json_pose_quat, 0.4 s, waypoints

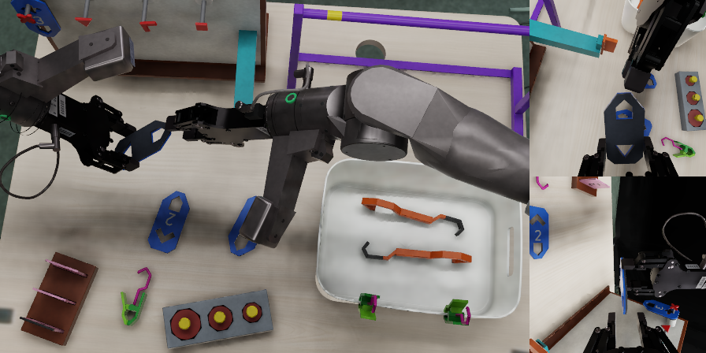R 403 129 217, 9 83 -54, 2 54 84, 25. L 388 206 177, -4 -58 -82, -95 -22 21, 43. Camera 124 9 975, 28 2 -96, 7 -100 0
{"right": {"position": [0.403, 0.129, 0.217], "rotation": [0.035, 0.030, 0.878, 0.476], "gripper": 0.025}, "left": {"position": [0.388, 0.206, 0.177], "rotation": [0.255, 0.765, -0.569, 0.162], "gripper": 0.043}}

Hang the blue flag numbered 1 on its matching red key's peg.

{"right": {"position": [0.401, 0.157, 0.196], "rotation": [0.034, 0.021, 0.874, 0.484], "gripper": 0.026}, "left": {"gripper": 0.033}}
